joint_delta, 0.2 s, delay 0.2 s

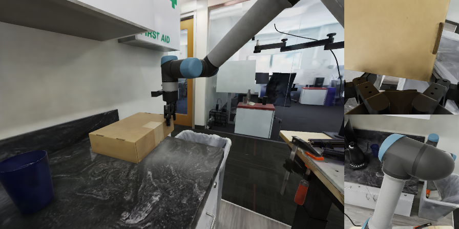R joints -211 -54 91 -127 -90 -34, 634 -230 59, 0 0 -100, 5 -100 0, 84. Camera 419 393 287, 31 -91 -28, -95 -31 -3

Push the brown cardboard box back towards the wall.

R606589341570500674501
